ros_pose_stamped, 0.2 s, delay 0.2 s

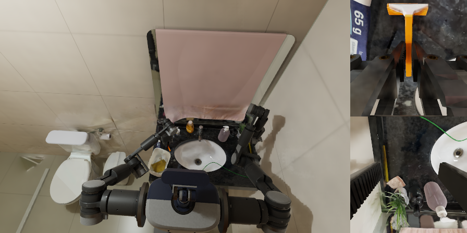R 452 -425 233, -3 -2 -100, -2 100 -2, 75. L 518 122 18, 0 0 -100, 48 -88 0, 8. Camera -152 24 1383, 57 3 -82, 6 -100 0
right_pose: {position: {x: 0.4524, y: -0.4248, z: 0.2326}, orientation: {x: 0.010, y: -1.000, z: 0.008, w: 0.016}}
right_gripper: {position: 0.0745}
left_pose: {position: {x: 0.5179, y: 0.1222, z: 0.0179}, orientation: {x: -0.969, y: -0.246, z: -0.001, w: 0.002}}
left_gripper: {position: 0.0076}

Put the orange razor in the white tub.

right_pose: {position: {x: 0.4522, y: -0.4250, z: 0.2326}, orientation: {x: 0.009, y: -1.000, z: 0.009, w: 0.016}}
left_pose: {position: {x: 0.5163, y: 0.1217, z: 0.0296}, orientation: {x: -0.971, y: -0.238, z: 0.001, w: 0.002}}
left_gripper: {position: 0.0000}
